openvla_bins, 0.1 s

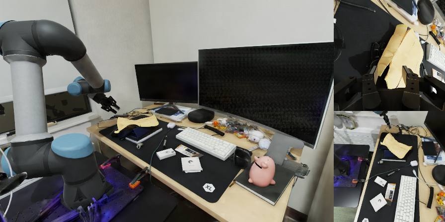R -343 -8 1109, 74 61 27, 61 -47 -64, 44. Camera 506, -6 -94 -34

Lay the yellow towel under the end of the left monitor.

124 133 119 130 122 122 131
